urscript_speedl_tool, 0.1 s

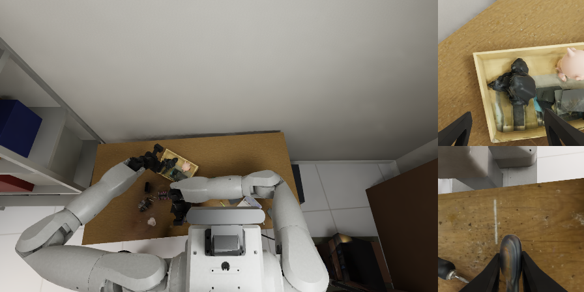R -167 1258 180, 14 88 -45, -99 14 -2, 21. L -313 1180 470, 32 83 45, 81 0 -58, 69. Camera 1315, 1 90 43, 100 -1 0

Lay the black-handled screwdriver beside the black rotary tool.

speedl(in_tool([-0.022, 0.008, 0.047, 0.02, 0.01, 0.01]), a=5) # right
rq_move(219) # right
speedl(in_tool([0.000, 0.000, 0.000, 0.00, 0.00, 0.00]), a=5) # left
rq_move(58) # left
